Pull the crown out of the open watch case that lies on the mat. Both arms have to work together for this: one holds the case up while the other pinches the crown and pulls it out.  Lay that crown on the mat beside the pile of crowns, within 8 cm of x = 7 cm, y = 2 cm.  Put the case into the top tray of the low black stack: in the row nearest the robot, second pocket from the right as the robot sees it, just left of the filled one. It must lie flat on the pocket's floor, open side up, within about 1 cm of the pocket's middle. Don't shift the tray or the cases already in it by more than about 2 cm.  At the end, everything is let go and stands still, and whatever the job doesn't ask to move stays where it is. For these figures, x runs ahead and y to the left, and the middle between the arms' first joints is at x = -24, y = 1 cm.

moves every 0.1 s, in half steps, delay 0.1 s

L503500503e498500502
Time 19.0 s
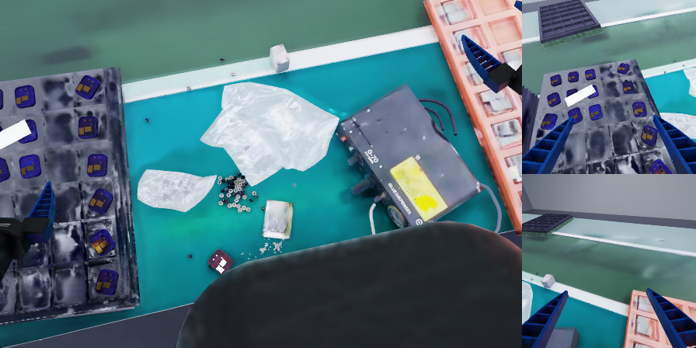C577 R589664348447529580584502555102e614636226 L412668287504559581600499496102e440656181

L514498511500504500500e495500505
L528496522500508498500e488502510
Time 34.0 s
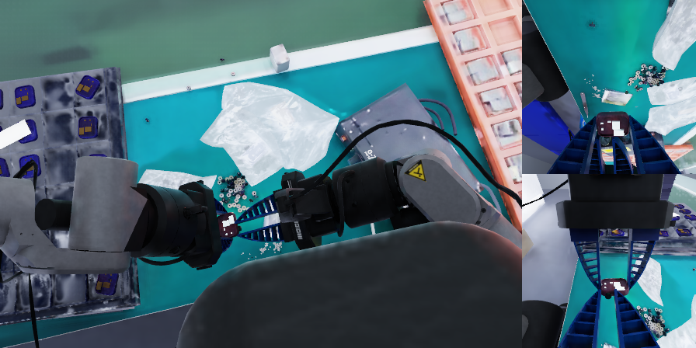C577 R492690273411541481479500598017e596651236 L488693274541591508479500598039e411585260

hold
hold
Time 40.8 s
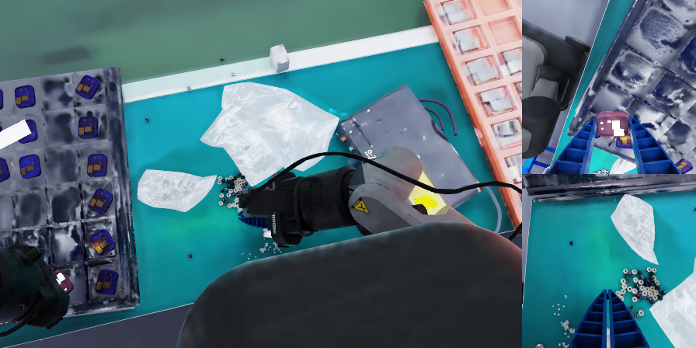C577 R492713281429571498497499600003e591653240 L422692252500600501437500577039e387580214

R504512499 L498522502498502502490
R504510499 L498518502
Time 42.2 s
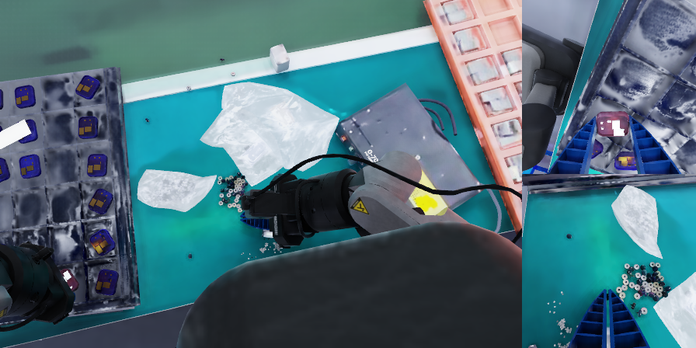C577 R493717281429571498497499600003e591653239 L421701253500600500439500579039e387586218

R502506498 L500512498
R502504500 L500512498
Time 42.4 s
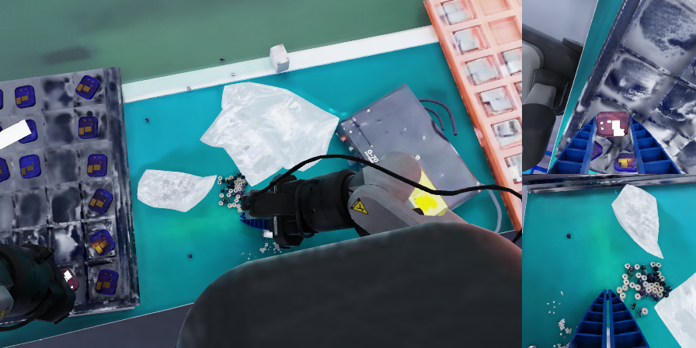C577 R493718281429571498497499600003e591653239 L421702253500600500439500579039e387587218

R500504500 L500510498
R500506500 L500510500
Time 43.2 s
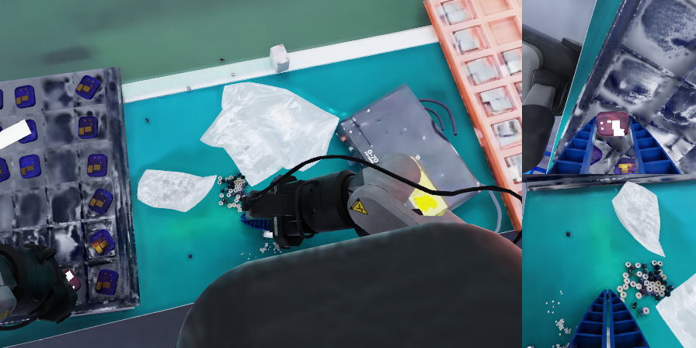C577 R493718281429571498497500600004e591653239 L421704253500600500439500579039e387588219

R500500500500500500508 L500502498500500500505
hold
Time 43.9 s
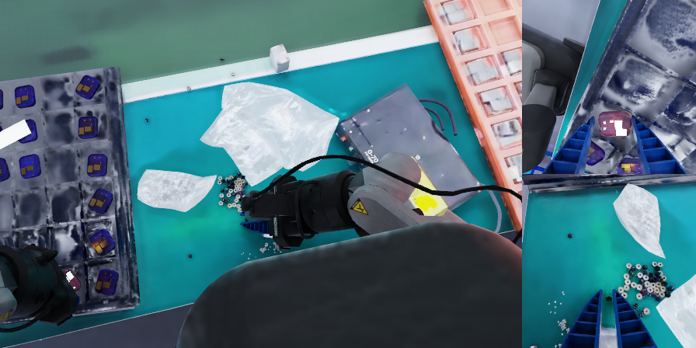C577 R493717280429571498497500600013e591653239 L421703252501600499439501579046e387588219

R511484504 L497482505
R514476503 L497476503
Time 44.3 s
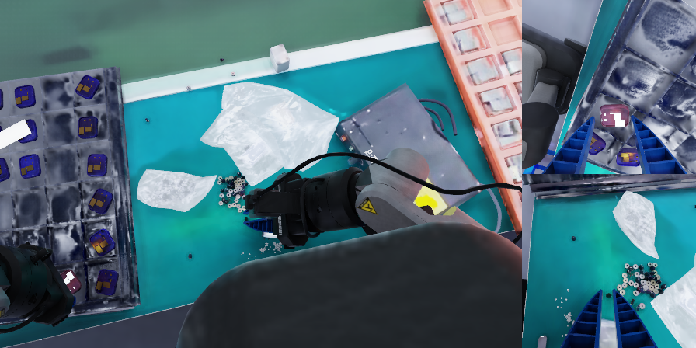C577 R495713280429571498497500600013e593652239 L421699252501600499439501579046e387585217

R513474505 L497474503
R509486504 L497484503
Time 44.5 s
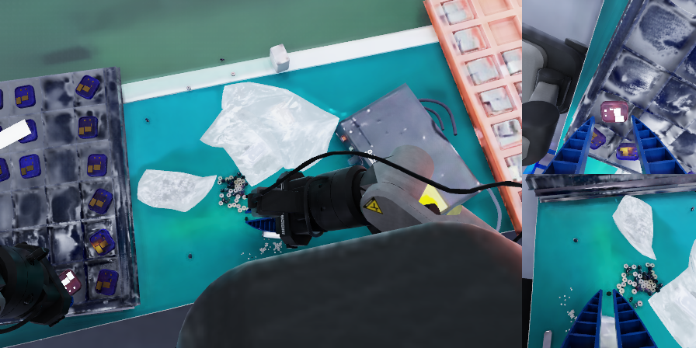C577 R496710280429570498497500600013e595651239 L421696252501600499439501579046e387584216

R505496503 L497494503
R503500503
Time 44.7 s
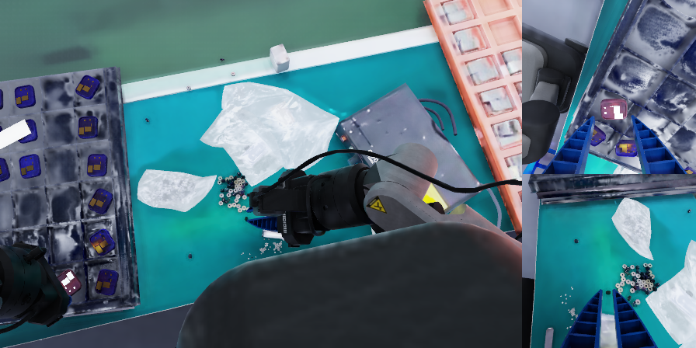C577 R496709280429570498497500600013e595651239 L421695252501600500439501579046e387583215

R503500503 L498498502
R503500503
R503500503 L498498502
hold
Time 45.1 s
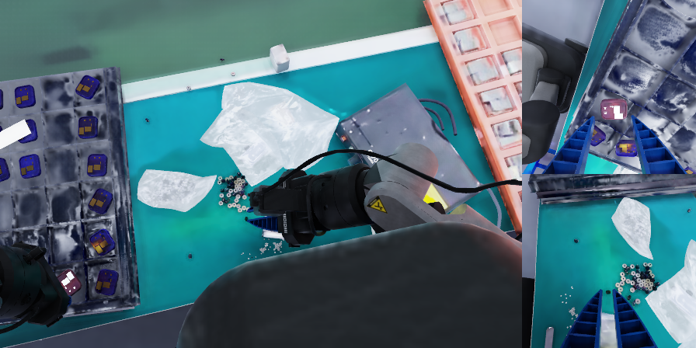C577 R496709281429571498497500600013e595651239 L421695252500600500439500579046e387583215

hold
hold
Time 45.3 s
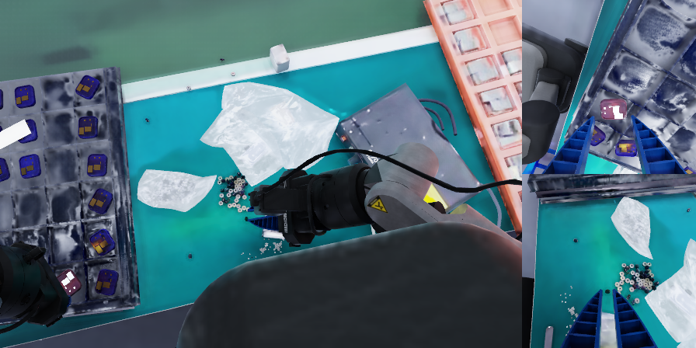C577 R497709281429571498497500600013e596651239 L421695252500600500439500579046e387583215

hold
hold
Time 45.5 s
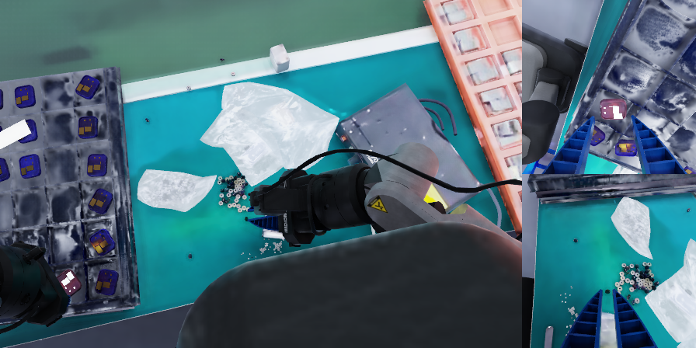C577 R497709281429571498497500600013e596651239 L421695252500600500439500579046e387583215

hold
hold
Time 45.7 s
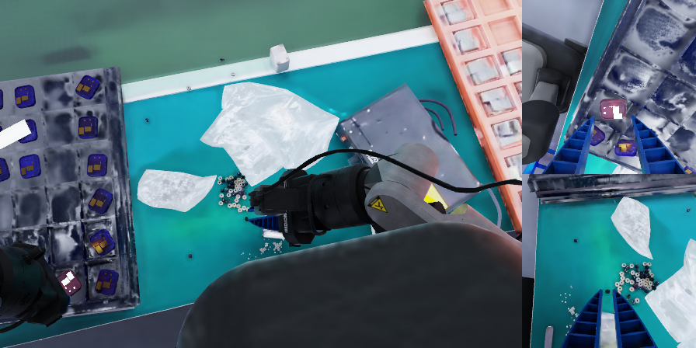C577 R497709281429571498497500600013e596651239 L421695252500600500439500579046e387583215

hold
hold
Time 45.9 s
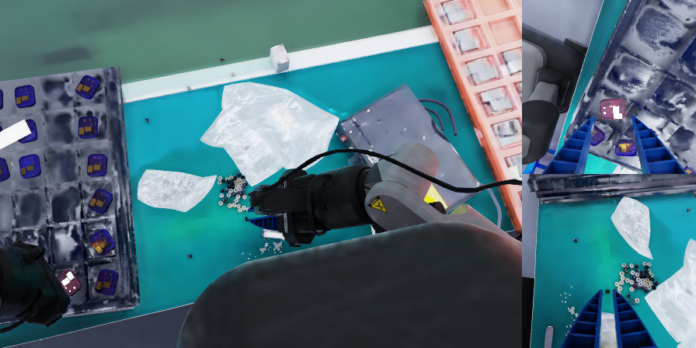C577 R497709281429571498497500600013e596651239 L421695252500600500439500579046e387583215

hold
hold
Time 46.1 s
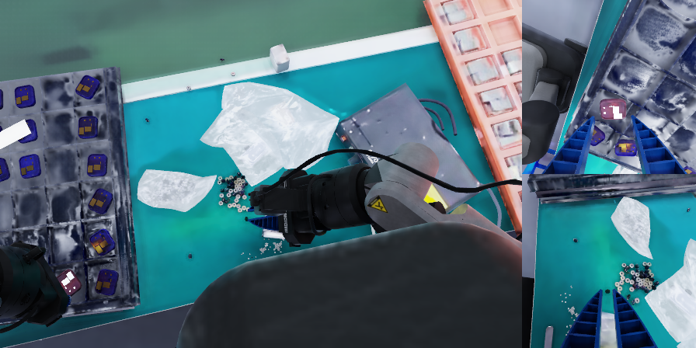C577 R497709281429571498497500600013e596651239 L421695252500600500439500579046e387583215

hold
hold
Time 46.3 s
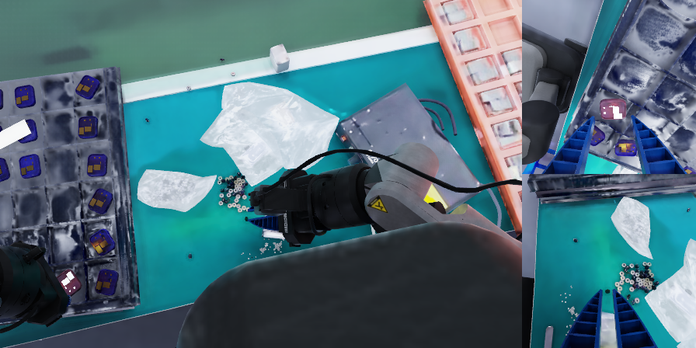C577 R497709281429571498497500600013e596651239 L421695252500600500439500579046e387583215

done
